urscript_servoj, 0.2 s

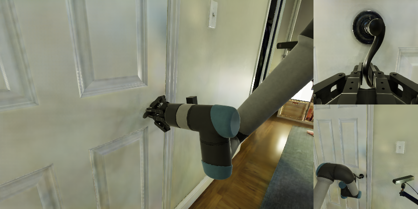R joints -178 -37 99 -230 -98 89, 780 132 144, 97 -10 -21, -21 -2 -98, 11. Camera 407 526 357, 62 -71 -32, -75 -66 1
servoj([-3.1017, -0.6441, 1.7233, -4.0103, -1.7073, 1.5592])
rq_move(223)

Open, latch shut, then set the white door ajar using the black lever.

servoj([-3.1012, -0.6380, 1.7112, -4.0044, -1.7031, 1.5587])
rq_move(254)
